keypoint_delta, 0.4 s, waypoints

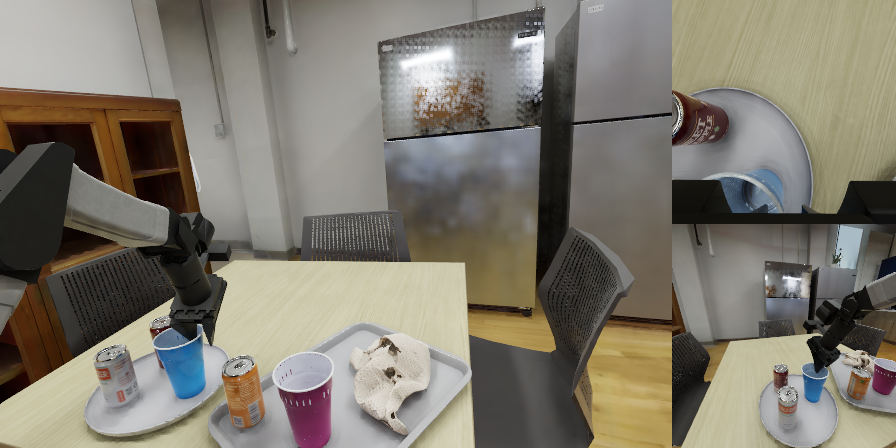R -295 348 609, -7 87 48, 100 9 -3, 29. Camera 453, -3 23 97, 99 11 0

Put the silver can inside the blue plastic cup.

R502438468505486522496484524
